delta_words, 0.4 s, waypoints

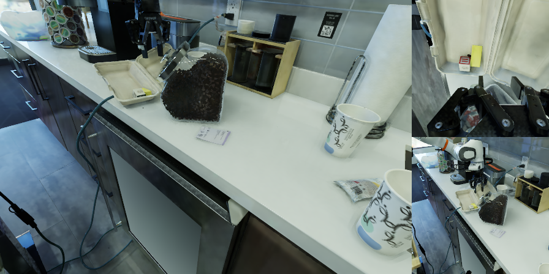R -157 164 681, 8 99 -11, 70 2 71, 54. Camera 303, 5 57 82, 100 -8 0

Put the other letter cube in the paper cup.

R left 45 down 30 near 53 tipnear 2 cw 6 tipright 1 close 1
